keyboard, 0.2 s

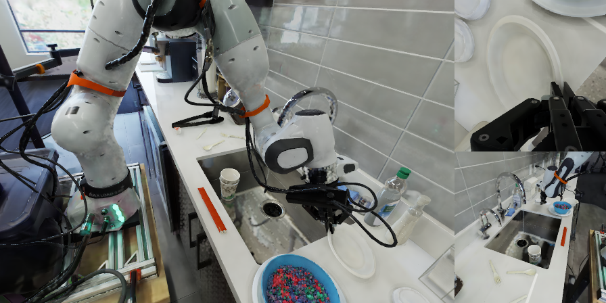R 320 517 408, 34 91 -23, -74 41 53, 7. Camera 774, 3 55 83, 100 -5 0

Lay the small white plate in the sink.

> f1 x7
